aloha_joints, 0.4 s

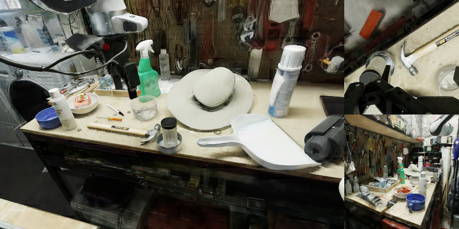R joints -15 -8 -24 -127 -5 121 -2, 388 -330 196, -2 -2 -100, 58 81 -2, 88. Camera -53 -614 453, 79 26 -56, 27 -96 -6
[-0.263, -0.143, -0.421, -2.208, -0.089, 2.106, -0.030, 1.00]

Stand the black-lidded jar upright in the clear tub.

[-0.298, 0.009, -0.492, -2.060, 0.019, 2.102, -0.302, 1.00]
